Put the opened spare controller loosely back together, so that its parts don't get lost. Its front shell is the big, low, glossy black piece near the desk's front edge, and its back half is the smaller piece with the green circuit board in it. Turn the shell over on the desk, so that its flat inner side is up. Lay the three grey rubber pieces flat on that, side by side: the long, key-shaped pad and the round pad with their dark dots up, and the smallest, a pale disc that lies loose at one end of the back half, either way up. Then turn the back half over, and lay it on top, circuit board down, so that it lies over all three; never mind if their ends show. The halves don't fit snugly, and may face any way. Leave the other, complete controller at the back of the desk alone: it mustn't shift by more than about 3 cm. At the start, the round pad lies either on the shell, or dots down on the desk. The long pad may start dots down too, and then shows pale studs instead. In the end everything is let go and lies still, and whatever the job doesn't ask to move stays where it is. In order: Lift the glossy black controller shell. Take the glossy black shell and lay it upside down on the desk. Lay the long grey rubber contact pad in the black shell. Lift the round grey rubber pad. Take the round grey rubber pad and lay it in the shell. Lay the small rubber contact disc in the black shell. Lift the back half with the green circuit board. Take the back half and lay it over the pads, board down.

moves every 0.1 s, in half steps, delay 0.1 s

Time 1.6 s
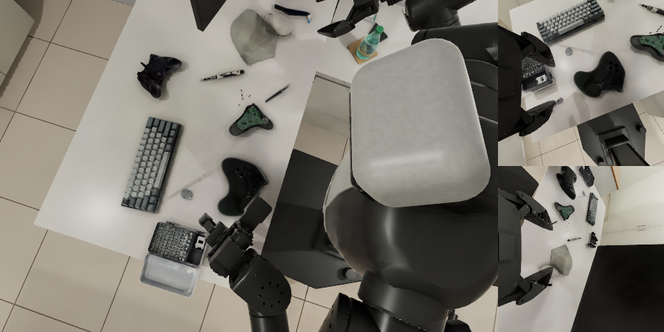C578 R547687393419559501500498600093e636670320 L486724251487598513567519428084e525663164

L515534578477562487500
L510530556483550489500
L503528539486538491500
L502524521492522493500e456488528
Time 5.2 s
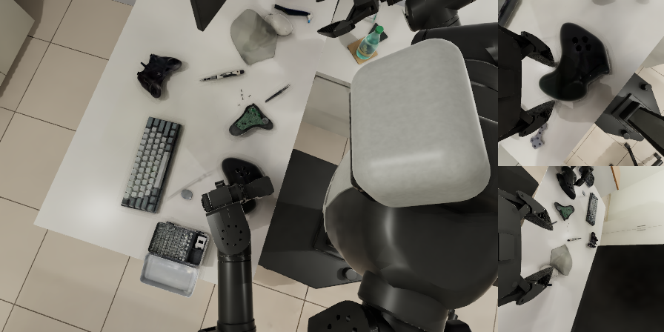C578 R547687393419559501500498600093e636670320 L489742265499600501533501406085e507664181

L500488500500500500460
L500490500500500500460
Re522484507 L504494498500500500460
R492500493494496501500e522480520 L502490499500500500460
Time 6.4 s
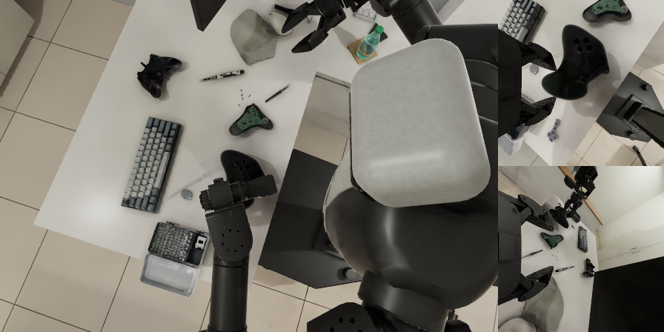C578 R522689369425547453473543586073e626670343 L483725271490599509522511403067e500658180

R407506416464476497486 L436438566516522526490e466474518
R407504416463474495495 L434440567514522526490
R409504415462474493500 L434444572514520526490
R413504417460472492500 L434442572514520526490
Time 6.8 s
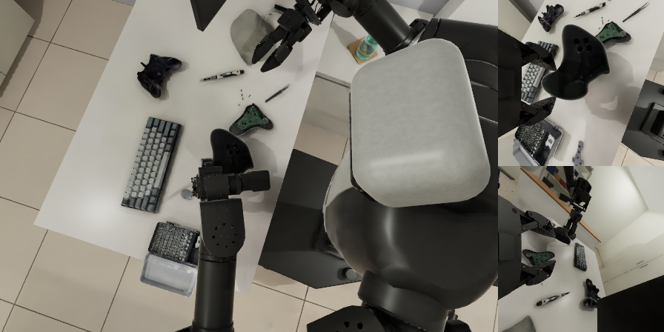C578 R504691352437533430462565566060e608673352 L470713285474594522504524403067e494654184

R419504421458468489500 L436442571512522527490
R436506435467474488500 L442446561511520528490
R449506443476482490500 L450452554511520528490
R470506461487490493500 L469470535507514521490
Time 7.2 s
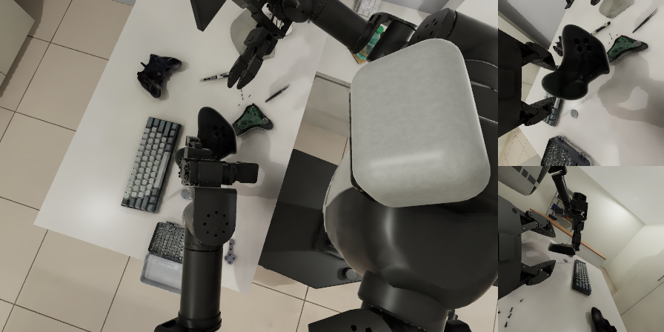C578 R490692338453518414457581540060e590672357 L458702298460585535483531406067e490651188

R484504474495496498500 L483482518505508513490
R494502489 L496492509503506505490
R497504495e504496507 L497496504
Re506494511 Le505508502
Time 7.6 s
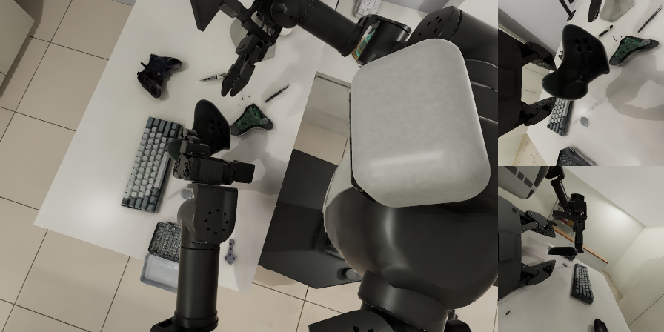C578 R488692335455516412457582537060e586672357 L456700300457582538478532408067e489650189

R501504502 Le505508502
hold
hold
hold
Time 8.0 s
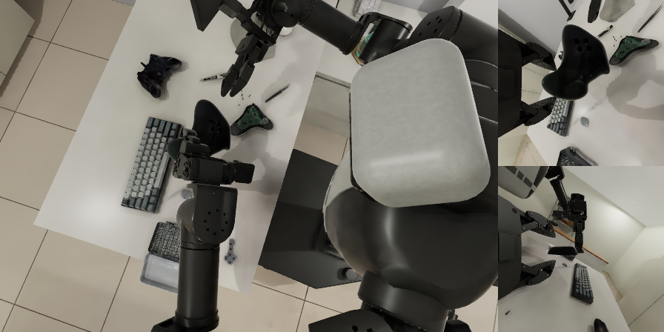C578 R488692335454516412457582537060e586672358 L456700300457582538478532408067e490650189

R496506488
R491510480
R484514457
R475520441
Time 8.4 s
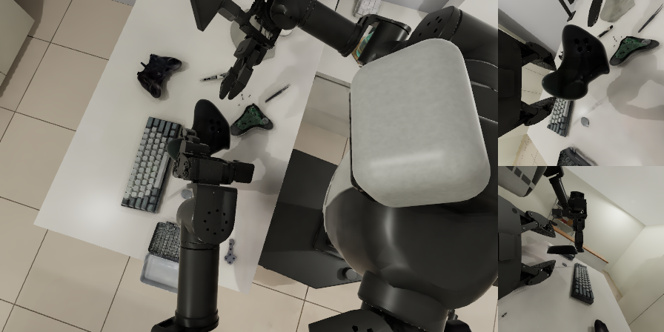C578 R486694331454517413457582538060e585673355 L456700300457582539478532408067e490650189

R475518436
R477514444499500498500
R481510456
R485506463
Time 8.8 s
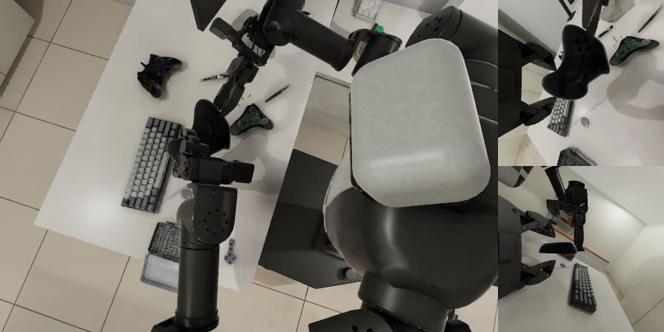C578 R481697320454517413458582538060e582676350 L456700300457582539478532408067e490650189

R489502474
R491500482e496498502
R495500491500500500460e501496511
R500500500500500500460
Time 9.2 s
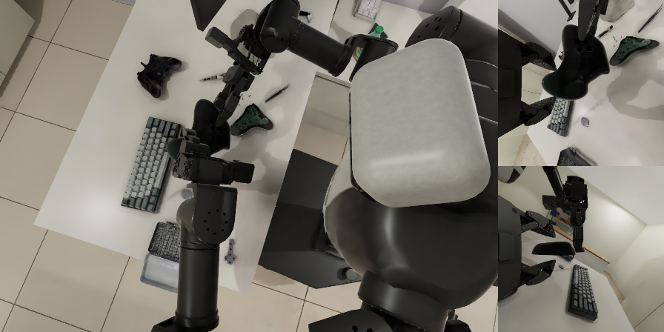C578 R479698316454517413458583538051e581677348 L456700300457582539478532408067e490650189

R501500502500500500460
R500500500500500500467
R500500500500500500471
R500500500500500500471
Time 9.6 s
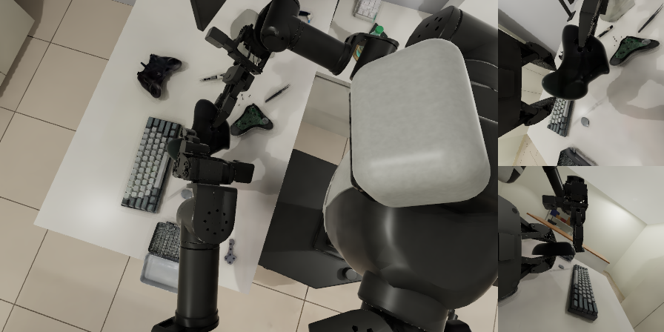C578 R479698316454516413458583538029e581677349 L456700300457582539478532408067e490650189

R500500500500500500471 L500500500500500500520
L502500499500500500520
L503494496500500500518
L506488494500500500509
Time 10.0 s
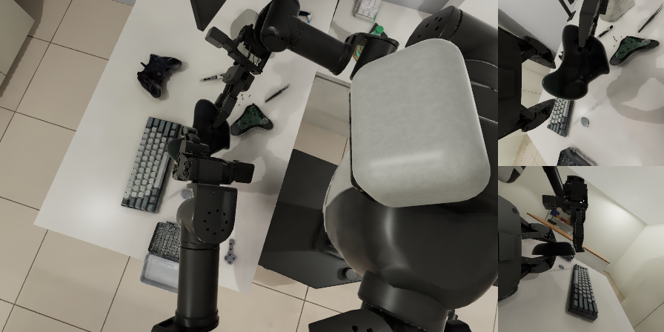C578 R479698316454517413458583538029e581677349 L456699300457582539477532408084e490650188

L514474488
L518464483
Re504494512 L521460480500504500500
Re505494513 L522460477500508500500
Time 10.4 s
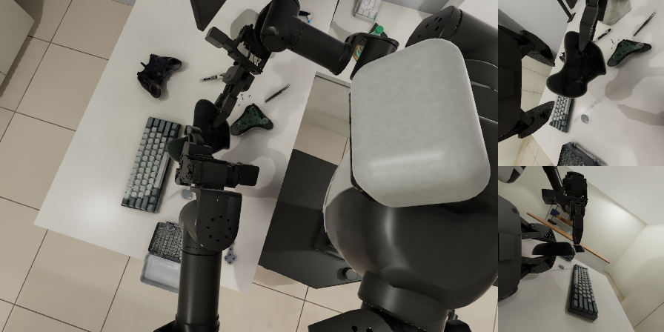C578 R479697316454516413458583537029e582676349 L460694297458582539477531408087e490648185

R504506498510498510490 L521476471498526501500
R503504494518496522490 L521494466496542500500
R513508486528494535490 L516512449496552502500
R516510483537494544490 L515522440496558502500
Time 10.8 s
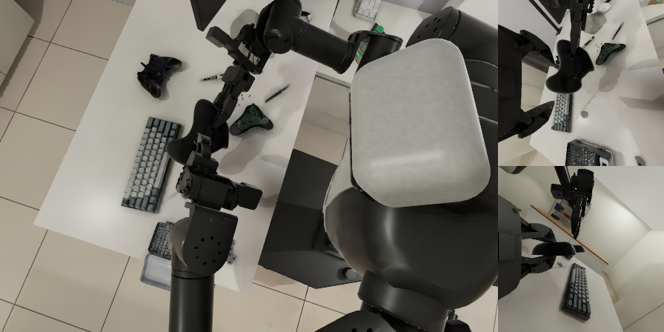C578 R479698316452521415444568547029e587676350 L467692292471582549450531419087e491640175

R524514473540492545490 L517534425497558504500
R523514472541490546490 L519534426503558505500e528468442
R524516469541488546490 L525540419505558504500e535476443
R526516468540488545490 L527538422507558505500
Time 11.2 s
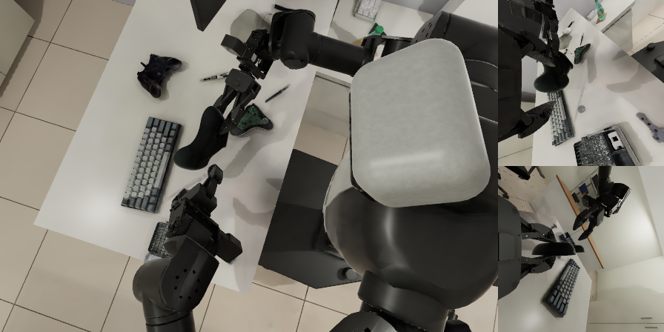C578 R482700312449530419423526558029e598677349 L473699278494580560418530451087e495632163

R528516467541488544490 L524534430510552506500
R520510478522492524490 L519520456506532503500
R519506476521490523490e526498493 L524522456507536505500
R518508474536486537490e532494496 L527522458515548508500
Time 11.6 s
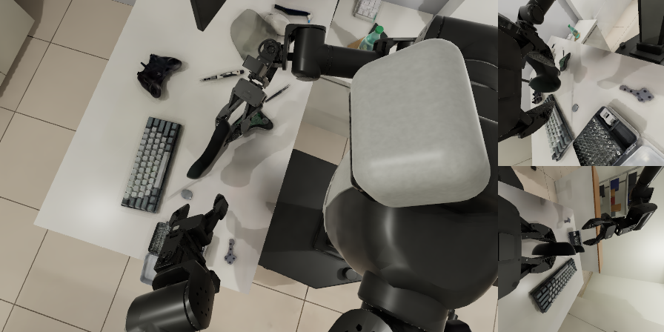C578 R486703308447537424416491554029e607676348 L477703268511575565405528484087e501628155

R526508464540484545490 L527530449514548506500
R529512464542482541490 L519522467511534503500
R529510464541480539490 L509516479507518501500
R525506466541478539490 L505506493504508500500
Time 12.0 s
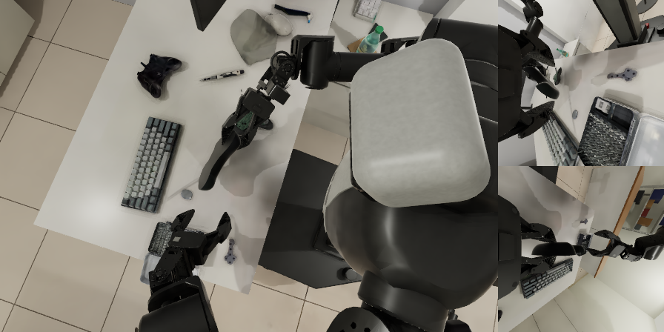C578 R491706301444545431420449532029e612674349 L481707261526570567404524512087e504627152

R526508468543478538490 L501506493
R524506469543476538490
R523506467542474536490
R521512471541472535490
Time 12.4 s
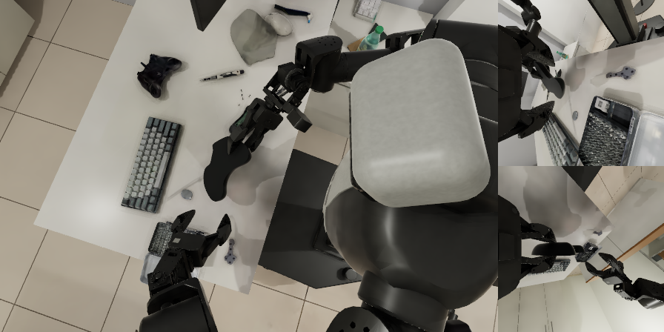C578 R495709297441553439436423495029e615671353 L481707260526570567404524512087e505627152

R521518471540470533490
R515524476533476528490e500498504
R511526478525480521490e499502498
R509526484510488510490
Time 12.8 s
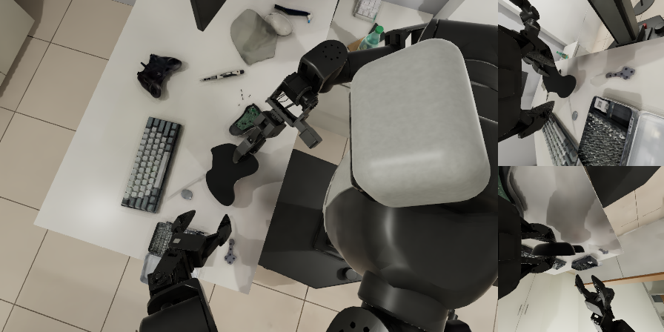C578 R497716294440558445456418462029e615670354 L481707260526570567404525512087e505627152

R507522487500494504490
R504514491
R507506487
R508502489
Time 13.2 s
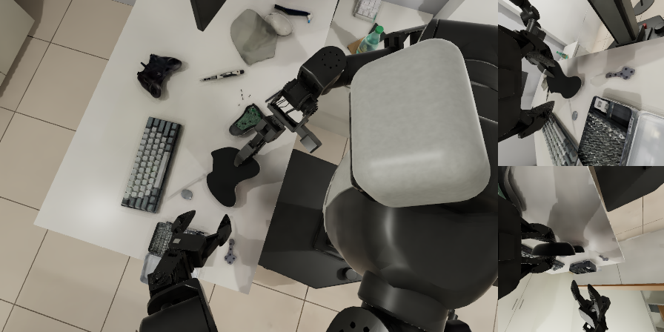C578 R497719294439557445459418460029e615670354 L481707260526570567404525512087e505627152

R508502489
R509502491
R509502491
R509500491
R507500492
R506500494
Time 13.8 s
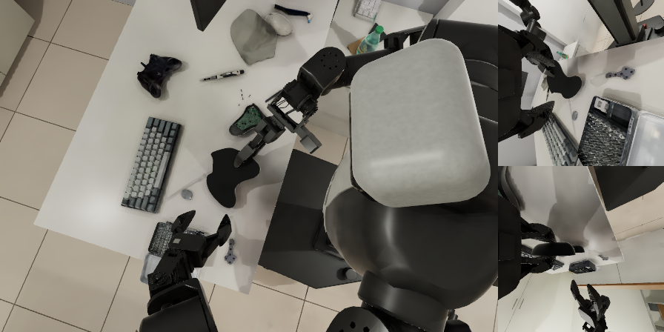C578 R498719293440557444459418461029e615670354 L481707260526570567404525512087e505627152

R503500496
hold
hold
hold
